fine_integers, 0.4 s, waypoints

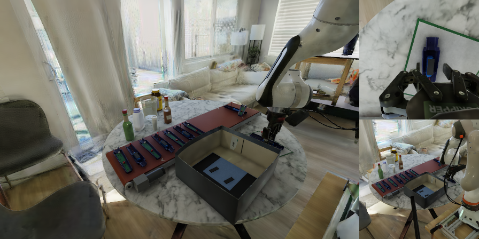R 390 -240 26, 1 1 -100, 1 100 1, 59. Camera 118 510 510, 71 -53 -46, -60 -80 -3
38980,-24023,2648,122,31348,182,5872

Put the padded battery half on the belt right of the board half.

39398,-24306,1497,-8,31348,32,5533
